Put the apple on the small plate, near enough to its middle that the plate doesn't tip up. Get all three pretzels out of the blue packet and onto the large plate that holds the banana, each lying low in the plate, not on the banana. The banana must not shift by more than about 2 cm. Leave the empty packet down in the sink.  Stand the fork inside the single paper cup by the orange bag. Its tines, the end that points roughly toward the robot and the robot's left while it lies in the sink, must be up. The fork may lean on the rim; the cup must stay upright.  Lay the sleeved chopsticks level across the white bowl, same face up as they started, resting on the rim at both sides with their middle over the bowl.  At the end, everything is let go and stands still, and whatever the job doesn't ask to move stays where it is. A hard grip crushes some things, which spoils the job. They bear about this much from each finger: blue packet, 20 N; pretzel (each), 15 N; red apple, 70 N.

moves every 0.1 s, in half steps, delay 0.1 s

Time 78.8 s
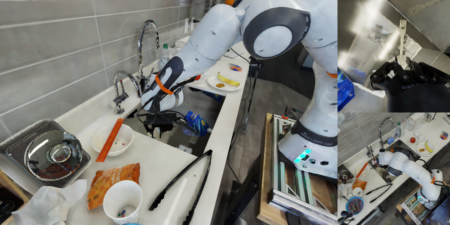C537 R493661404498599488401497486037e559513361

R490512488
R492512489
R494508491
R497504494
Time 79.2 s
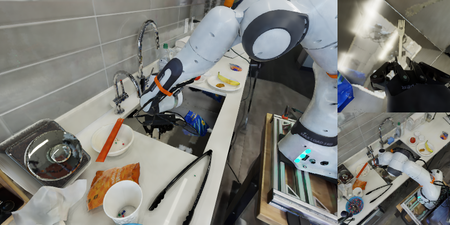C537 R492663403498599488401497488037e559514361

R499500496
hold
R502496502
R502496502
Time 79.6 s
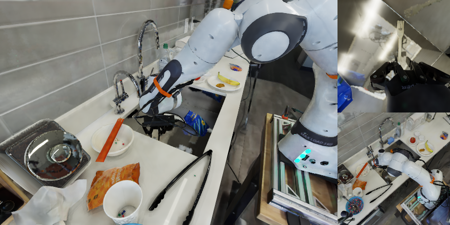C537 R491663402499599488401497488037e559515361

R502496502
hold
hold
hold
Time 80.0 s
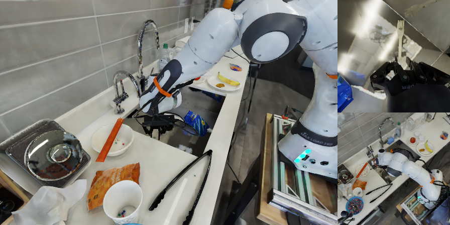C537 R492663402499599488401497489037e559515361

hold
R500504498
R499510496
R500514498500498500500
R498518498
R495524497
R493524497
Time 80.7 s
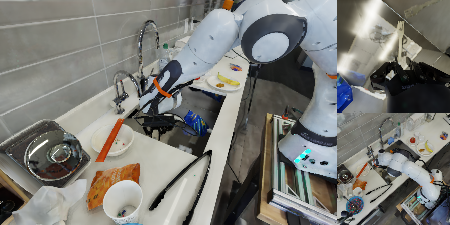C537 R492664402499599487401498489037e559516360

R493526497500496502500
R491528497
R491526497
R491526497
